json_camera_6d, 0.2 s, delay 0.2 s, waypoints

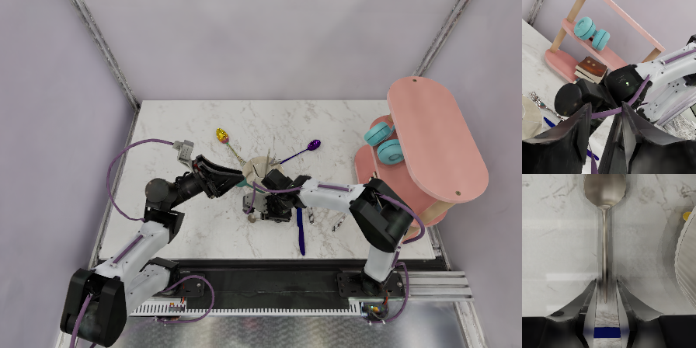R 54 151 996, -37 45 81, -3 -88 47, 21. L -63 1 758, 87 -49 1, 21 36 -91, 30. Camera 956, -1 -50 -87
{"right": {"position": [0.054, 0.151, 0.996], "rotation": [-0.927, -0.150, -0.345, -0.033, -0.881, 0.472], "gripper": 0.021}, "left": {"position": [-0.063, 0.001, 0.758], "rotation": [-0.440, -0.798, -0.411, 0.207, 0.355, -0.912], "gripper": 0.030}}

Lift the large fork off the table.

{"right": {"position": [0.063, 0.147, 0.967], "rotation": [-0.930, -0.157, -0.334, -0.033, -0.866, 0.500], "gripper": 0.021}, "left": {"position": [-0.062, 0.033, 0.774], "rotation": [-0.176, -0.759, -0.627, 0.295, 0.567, -0.769], "gripper": 0.030}}
